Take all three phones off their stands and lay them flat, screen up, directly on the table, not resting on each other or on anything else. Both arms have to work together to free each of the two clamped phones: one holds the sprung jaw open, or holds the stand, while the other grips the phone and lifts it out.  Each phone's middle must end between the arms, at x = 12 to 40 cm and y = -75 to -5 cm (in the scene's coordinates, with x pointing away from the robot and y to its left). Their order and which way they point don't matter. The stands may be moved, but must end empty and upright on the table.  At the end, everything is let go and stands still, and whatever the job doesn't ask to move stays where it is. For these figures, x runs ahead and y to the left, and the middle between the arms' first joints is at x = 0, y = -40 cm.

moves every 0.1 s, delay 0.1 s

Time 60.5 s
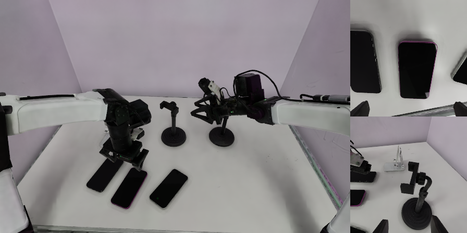C540 R514604384414538535536496593047 L458636349499600500593501463095

hold
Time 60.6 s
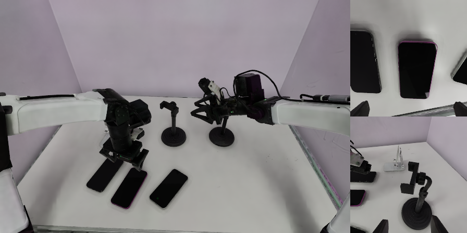C540 R514604384414538535536496593047 L458636349499600500593501463095

done
